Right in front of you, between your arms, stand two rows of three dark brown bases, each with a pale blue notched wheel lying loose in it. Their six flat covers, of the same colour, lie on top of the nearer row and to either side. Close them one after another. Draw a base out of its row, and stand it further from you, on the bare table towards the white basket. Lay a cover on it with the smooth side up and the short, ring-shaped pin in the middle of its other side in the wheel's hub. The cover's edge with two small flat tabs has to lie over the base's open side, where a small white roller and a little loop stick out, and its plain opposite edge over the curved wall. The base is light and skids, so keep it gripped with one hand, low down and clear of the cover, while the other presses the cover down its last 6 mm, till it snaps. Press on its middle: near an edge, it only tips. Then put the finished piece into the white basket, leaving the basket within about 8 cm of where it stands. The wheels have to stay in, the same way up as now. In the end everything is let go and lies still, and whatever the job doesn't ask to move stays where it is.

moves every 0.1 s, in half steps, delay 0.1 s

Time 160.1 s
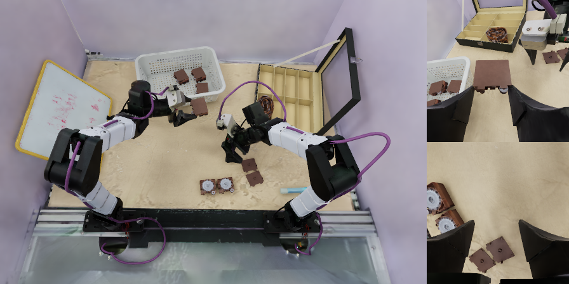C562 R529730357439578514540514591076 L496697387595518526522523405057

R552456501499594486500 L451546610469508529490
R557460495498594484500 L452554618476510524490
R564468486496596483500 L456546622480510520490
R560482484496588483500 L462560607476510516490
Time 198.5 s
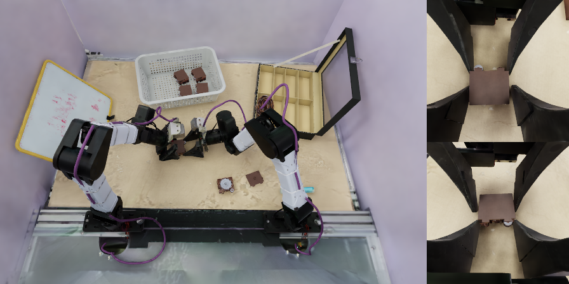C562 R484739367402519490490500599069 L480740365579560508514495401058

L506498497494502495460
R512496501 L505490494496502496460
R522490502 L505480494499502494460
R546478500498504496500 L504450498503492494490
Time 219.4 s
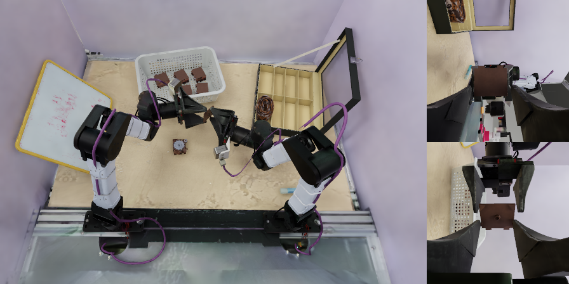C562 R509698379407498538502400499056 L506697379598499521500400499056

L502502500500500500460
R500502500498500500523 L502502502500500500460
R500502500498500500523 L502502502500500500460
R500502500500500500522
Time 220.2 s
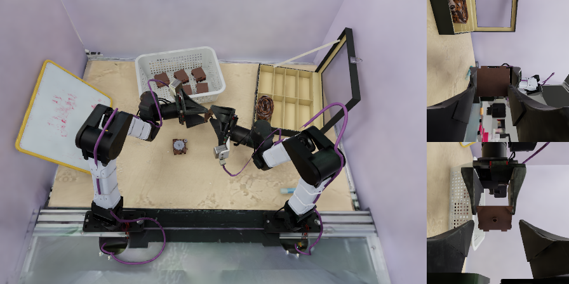C562 R509698380407498538502400499078 L507697380598500521500400500056

R524516482480496500500 L442510517525502516490
R518526480460494500510 L424524501543504532490
R510538479442492500510 L418522480560506544490
R492556479422488500507 L419518460575510551490
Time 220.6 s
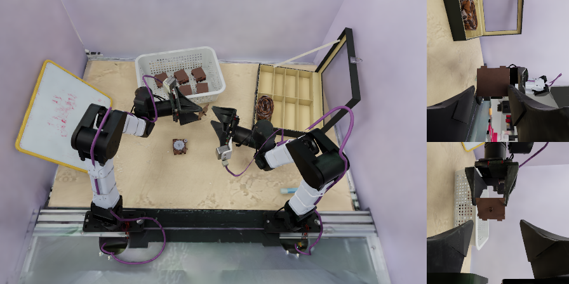C562 R511698378407501536502400509087 L499701384597508524512402486056

R480570482405486501500 L419528448581514556490
R467572485397484502500 L415552444577516560490
R464572482393484502500 L411570443570516561490
R460580476390482499500 L409576443569522559490
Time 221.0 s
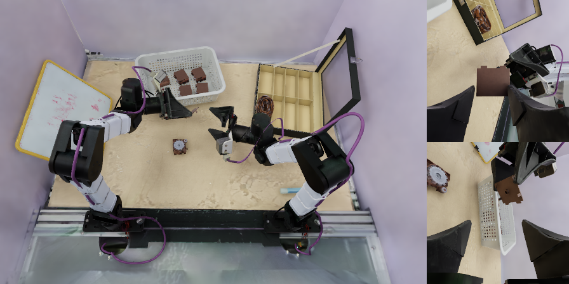C562 R507704377404511527503411546087 L489700379594522527534423446056

R459590472386480499500 L409574441567530557490
R459592466386480499500 L409570439565542554490
R459586464386480499500 L412564437565550553490
R460578460390480499500 L413552439566558549490
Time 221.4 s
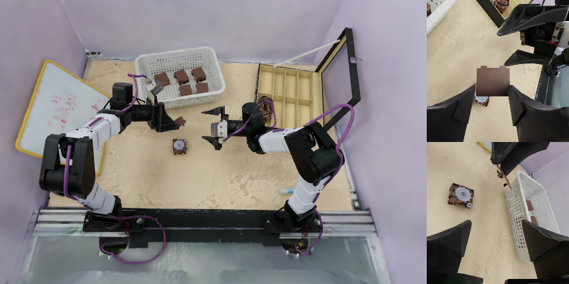C562 R501716377403520512499444583087 L476710374589539524541456420056

R461570462396480500500 L413540441568560547490
R466570461409482501500 L423540444560556540490
R467572463422484500500 L433544445553552535490
R475568465444488501500 L456542456536538522490
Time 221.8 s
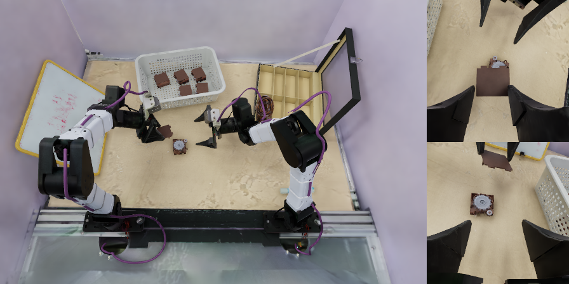C562 R495727374402522497493484599087 L465717369583553516524492403056

R476558474464490503500 L473540463521526512490
R484536482483492506500 L487530469508514505490
R485522489493494507500 L493520471498506500490
R489506493499494506500 L495512473494502497490
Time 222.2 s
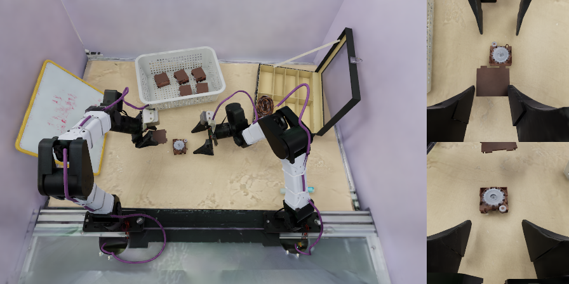C562 R493736371403522492492501600087 L462720368581557514514506401056

R492498495501494506500 L497510474492500495490
R495498493501494506500 L497510472490500495490
R497498494502496504500 L497510472490500495490
R497500494500496504500 L498504478490500495490
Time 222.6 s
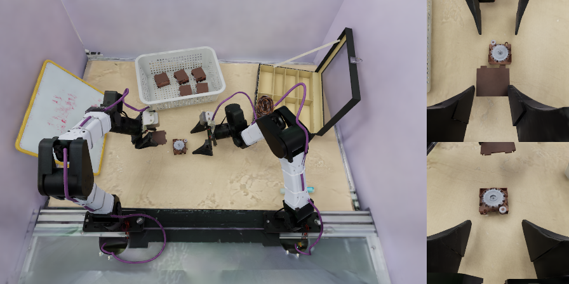C562 R492735372403521492491499600087 L461722367581558514513505401056

R497502492 L501498486495500493490
R497504492 L505494490497500494490
R499506494 L505494492499500494490
R500504496 L507492495
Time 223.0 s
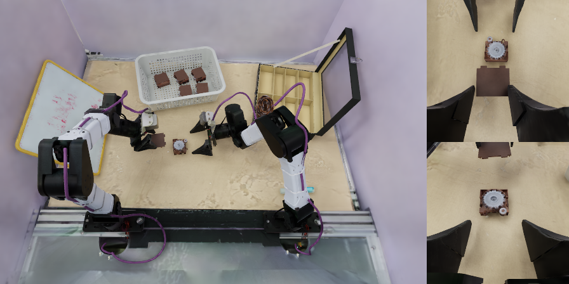C562 R492735371402519490490499599087 L461722365581557513514503401056

L504494498
L504498500
hold
hold
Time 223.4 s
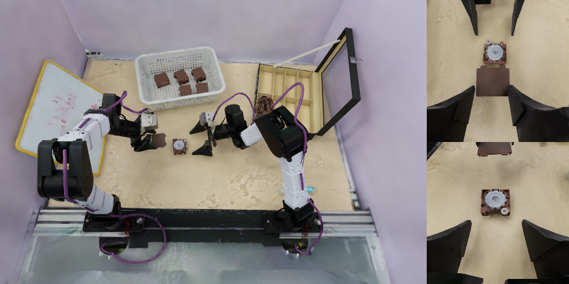C562 R492735371402519489489500599087 L461721365582556513513503401056

hold
hold
R498504500 L510502503
R494506497 L520502504502500500490
R488510495 L545504508506502501490
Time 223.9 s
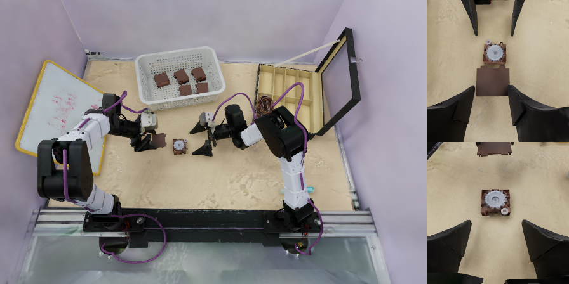C562 R492735371402519489489500599087 L461722365582555513514502401056

R483516492 L569504515512502499490
R476518494 L586504522516502500490
R474516498 L585504534518498502490
R474512503502506498500 L566508541516494506490
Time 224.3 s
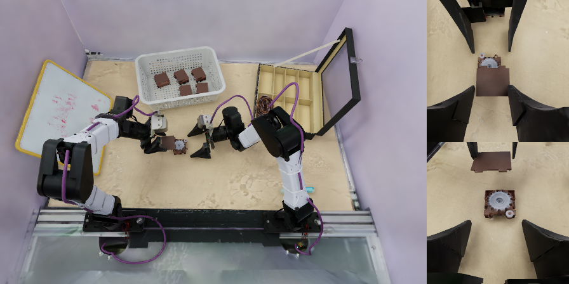C562 R489738368403519486487501599087 L473723363584553509509503400056

R473504511504506498500 L548516541511492507490
R476500516506508499500 L523530532503490508490
R482500518506508499500 L508540525499490510490
R488502517504508498500 L500534518499492510490
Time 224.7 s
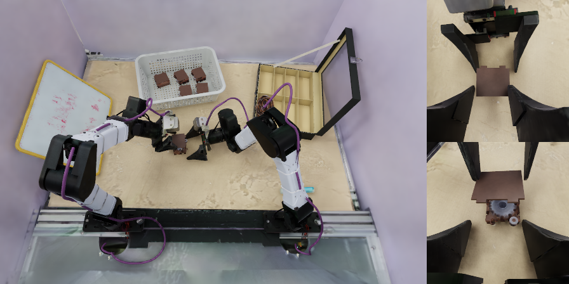C562 R486739367403519486486501599087 L479725366584553511510505401056

R492502515504508498500 L499528514499494508490
R494502516504506500500 L501520514501496508490
R495500514504506500500 L501516512503496506490
R495500514502506500500 L501514512503496506490
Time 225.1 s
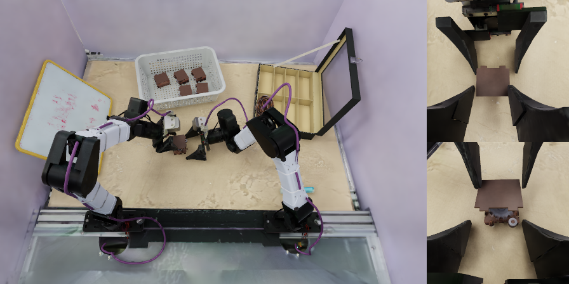C562 R485739368403519487487500599087 L479727366584554510511503401056

R495500512502506498500 L501510514505496507490
R497498510 L501510512505496507490
R497500506 L501510512505496507490
L499510510503496506490
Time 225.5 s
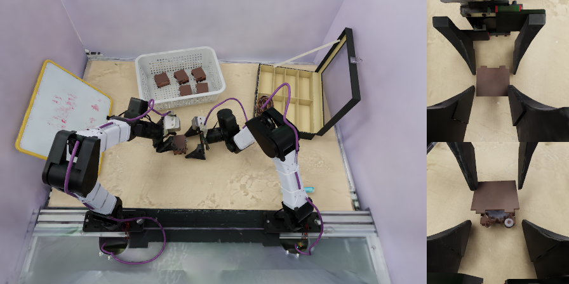C562 R485739369402520490490499599087 L479727367583554512511504401056

L499508508
L497506506
hold
hold
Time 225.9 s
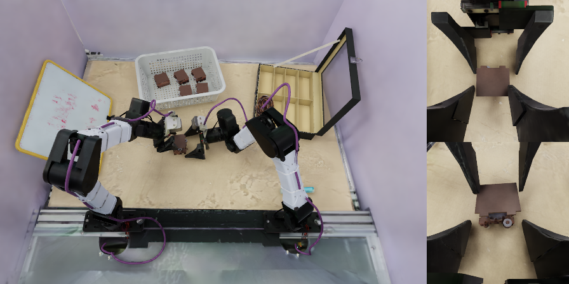C562 R485739369402520490490499600087 L479729368582556513513505401056

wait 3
L500504496498502500490
L500510496496502502490
L501518494492502501490
L501524492492502501490
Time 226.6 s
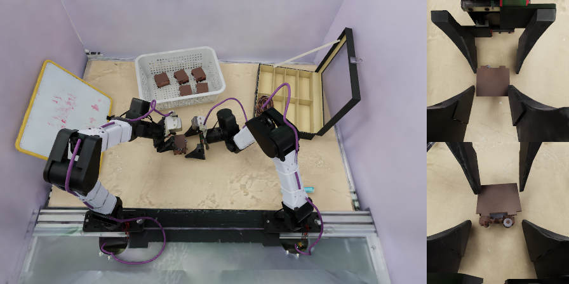C562 R485739369403520490490500600087 L479730368581557513513504401056

L499522494492502501490
L501518494494502501490
L501514494494502501490
L500512496
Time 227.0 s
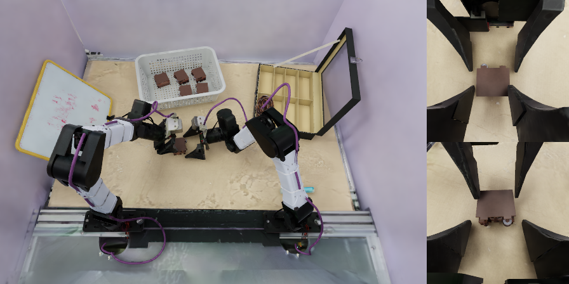C562 R485739369403520490490500600087 L479733367581558510513500401056

L499510494
L499510494
L499510494
L499510494
L498500496498500500523
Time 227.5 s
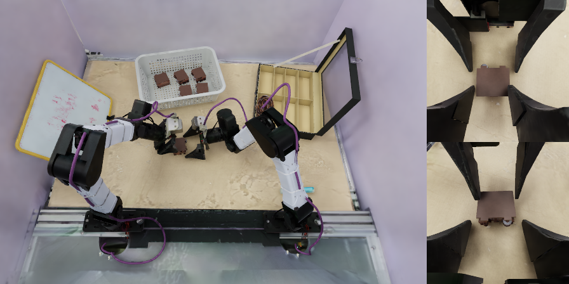C562 R485739369403520490490500600087 L479733367581558510513500401056

L500492498502500500523
R500498498500500502460 L502482500504500498522
R500498498500500502460 L506474503508500497500
R500496498500500502460 L511458507515500493500
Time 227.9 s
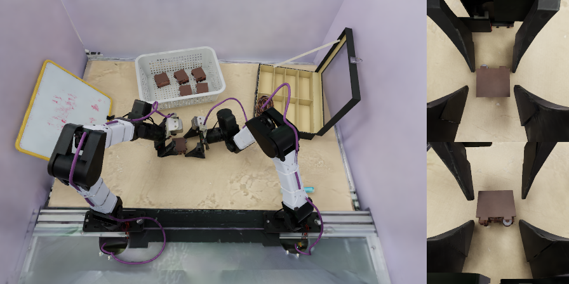C562 R485739369403520490490500599067 L479733367581558510512500401078

R500496500500500502460 L517442514521500490500
R500496500500500502460 L517438516521498488500
R500498500500500502460 L515444515519498490500
L509462511513498493500
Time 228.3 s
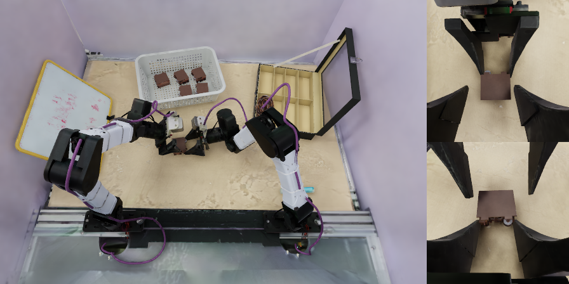C562 R485739369403520490490500600056 L481727369583554515513508401078

L508474505509500495500
L504482502506500497460
L502482502506500497460
R502504496 L500498500500500498460
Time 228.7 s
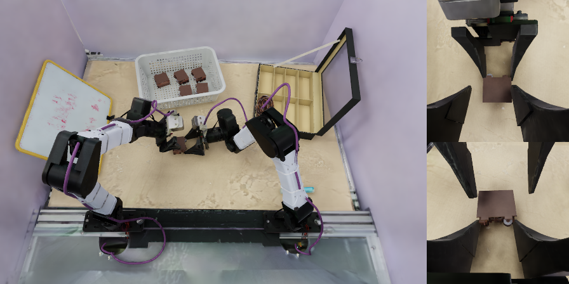C562 R485739370402519491490499600056 L482726369583553515513509401054

R502504496 L500514498496500500460
R502504496 L499532494490500503464
R502504496 L497550490483500504483
R502504496 L497554488482500504500
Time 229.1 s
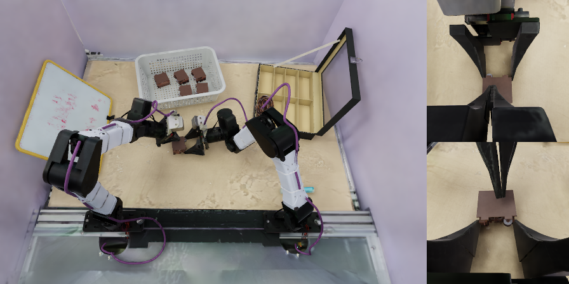C562 R485738369402519490490499600056 L482728369583554515513507401000

R502504496 L497548488483500504500
L480550476481494512500
R500496502 L465558463478490522500
L447580443467488533500
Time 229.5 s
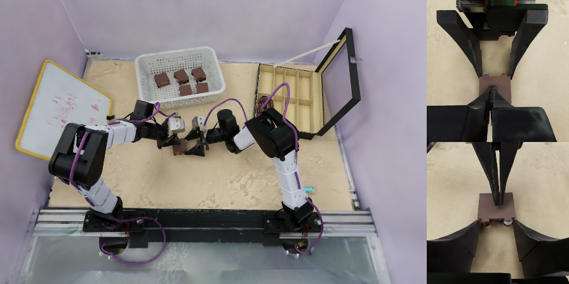C562 R485739369402520490490500600056 L482733368583555511513502401000

L431602423458486544500
L413622399446484555500
L393642375435482566500
L374660349424480577500
L356670327417480588500
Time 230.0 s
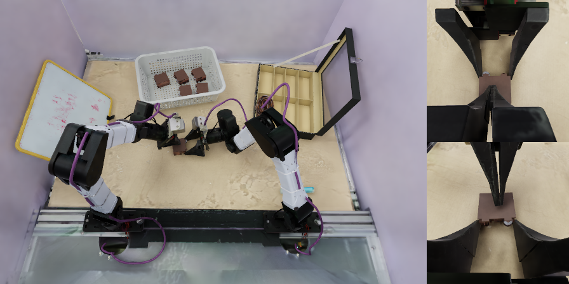C562 R485739369402520490490500599056 L482733368582555512513503401000

L351670321415480590500
L345672314413480592500
L352668323415480588500
L358664330418480584500
L385640362431482570500
L409616397446484555500
L433588425460488540500
L456558454473490528500
L476526478487494513500
L496498496498500500500
L494500495
L492502495
L493504493496498504500
L493504493496498504500
L493504493496498504500
L493504493494498503500
L493504493494498503500
L492504495
L494502495
L496504496
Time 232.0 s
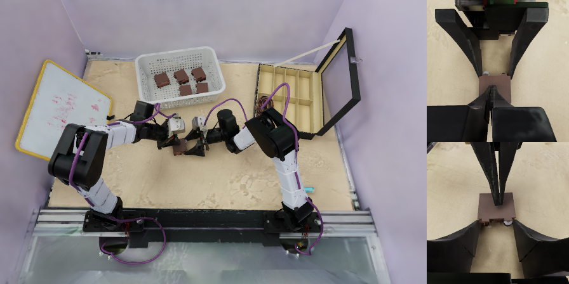C562 R485739369402519490490500599056 L482733368582556512513502401000

L496504496
L498504498
L498502500
L498502500
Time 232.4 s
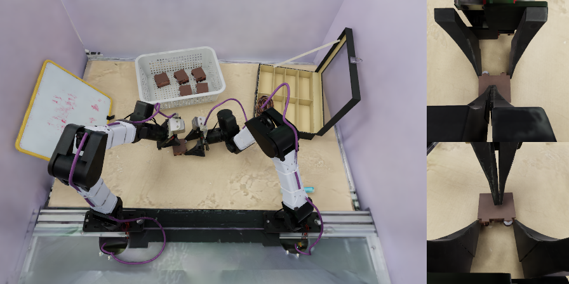C562 R485739368402519489489500599056 L482733367582556511513501401000

R500498504
hold
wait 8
L503486506506500497540
L509470511513502495540
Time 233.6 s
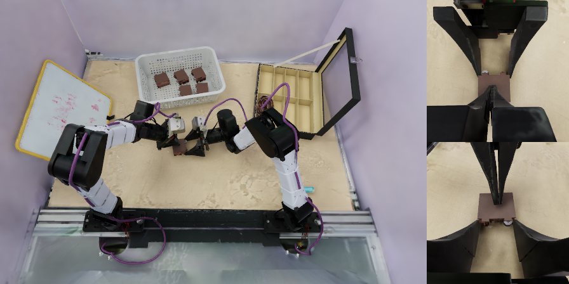C562 R485739368402519489489501599056 L482733367582556511513501401006

L509470511513502495540
L509472507511502493540
L509472509511502493537
L511472509511502491523
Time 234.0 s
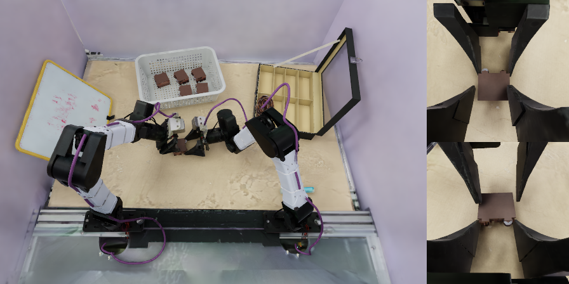C562 R485739369402520490490500599056 L481733367580558512514501401076

L511472511511504491500
R500504498 L513470511513504489500
R500506498 L511486507507504491500
R500504498 L510506503501504494500
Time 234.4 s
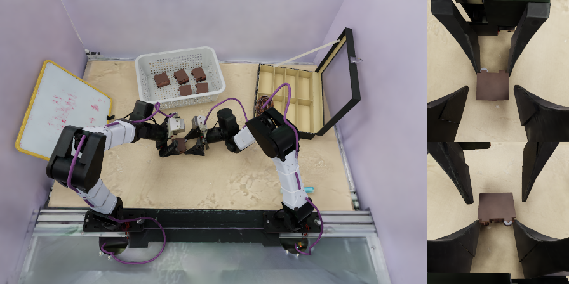C562 R485739369402519490490500599056 L481731368581558514515503401078

R500504498 L507530495490504497500
R500504498 L505548486484504500500
R500504498 L504556484482504500500
R500504498 L504550484482504500500
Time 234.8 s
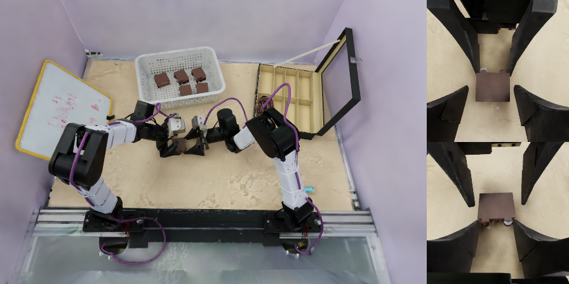C562 R485738369402519490490500599056 L481735367580559511515499401078

R500504498 L505536488488504499500
R500506498 L505528490490504497500
R500506498 L507516495494504495500
R500506498 L507512495494504495500
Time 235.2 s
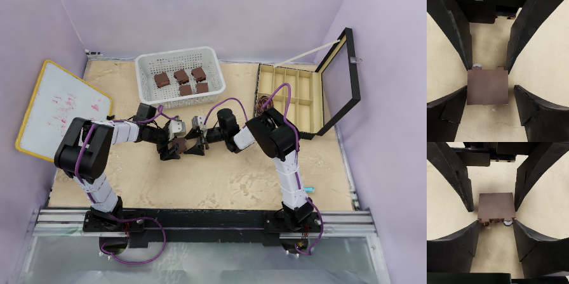C562 R485738369402519490490499599056 L480740366579561508515494401078

R500506496500498498515 L507506495496504496460
R502506498500498498515 L506500497498502496460
R502506498500500498514 L507500495498504496460
R500506500 L509500493497504494460
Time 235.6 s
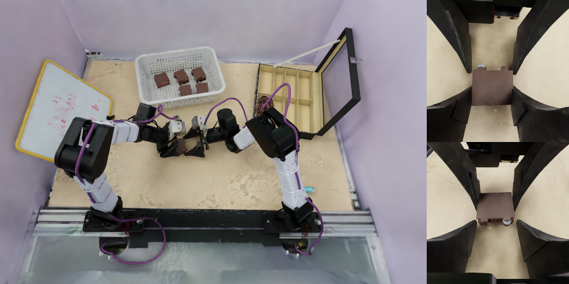C562 R485738369402519489489500599069 L480740366579561509515495401058

R510500501 L507492493499504494460
R518494502 L507484493501504494460
R538476500 L506456497503504494490
R555458491 L506428501507504493490
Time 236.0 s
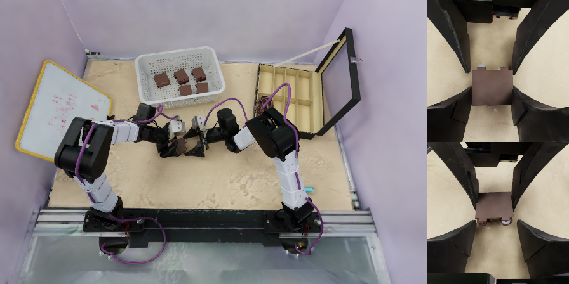C562 R485738370402519490490499599070 L480739366579561509515495401058

R571420473 L503384512506502497490
R575394453 L501354526
R567378426496492500500 L497342550504500502490
R561378409492490499500 L488352557499498506490
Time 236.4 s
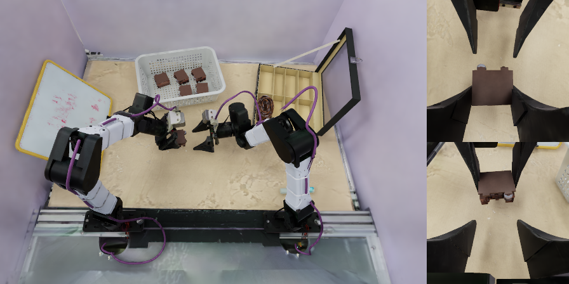C562 R496722369402519496494494600070 L481719371580559513515501401058

R548412414488490497500 L473394576501496510490
R541448426482490494500 L459430596503494512490
R529496445479492492500 L450474628509494513490
R522526458477494490500 L447496650515496511490
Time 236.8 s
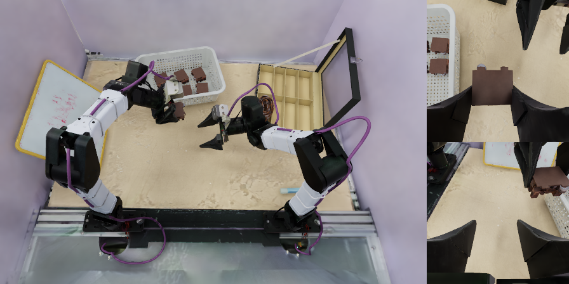C562 R500705362402516494492489599070 L479701385579559518518506402058

R515532465479494492500 L448502666523498510490
R513526471484494494500 L451498672529500509490
R510520475486494497500 L456518663523500508490
R510518475488494497500 L460540649515502508490
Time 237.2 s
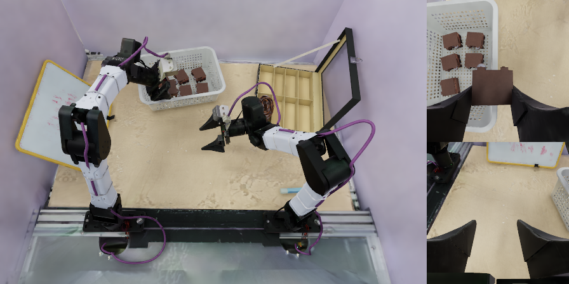C562 R501707360402519492491495599070 L472700413575560528521518404058

R508516479490494497500 L465584615497502508490
R506508484494496499500 L469616587483502508490
R503502492 L477634550473502507490
L483636529471502505490
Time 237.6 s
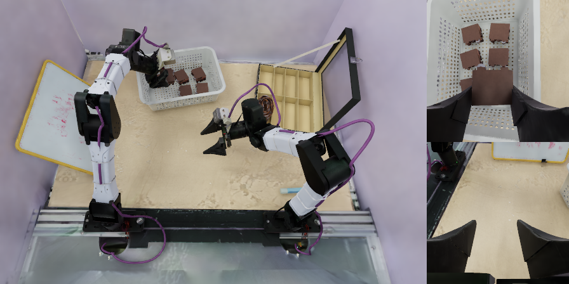C562 R503709357403520489489500599070 L468715430573563526521514403058

R498496502 L487618509476504504490
R498494502 L488600503482502502490
R498496504 L488574503490502501490
R498496504 L487554507
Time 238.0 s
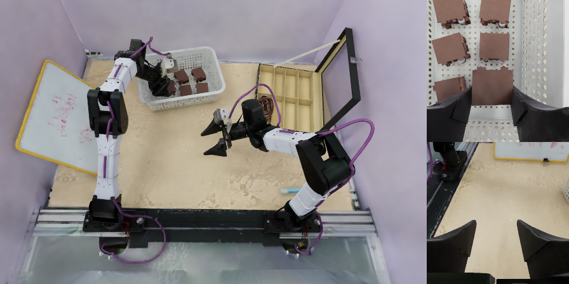C562 R503709357403520489489500599070 L468732430572567516521501402058

R498496504 L489540509
R498496504 L489536509
R500496504 L489532509
R500496504 L489530505
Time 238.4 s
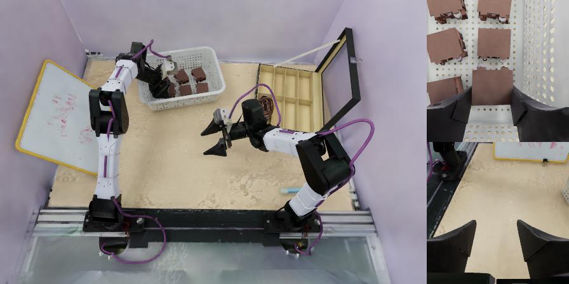C562 R503709357403519489489500599070 L468734430572567516521501402058

L489526505
L489526505
L490526503
L492526503
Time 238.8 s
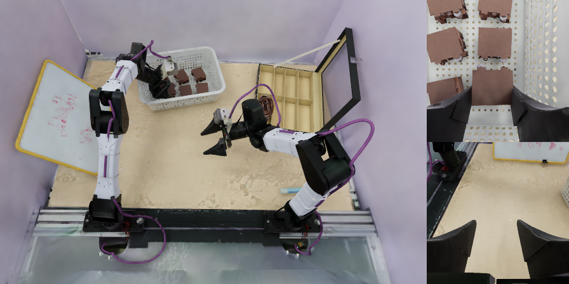C562 R503709357402519489489499599070 L467735431572567517521502402058

L494518499
L500508500
L504496500
L504492500
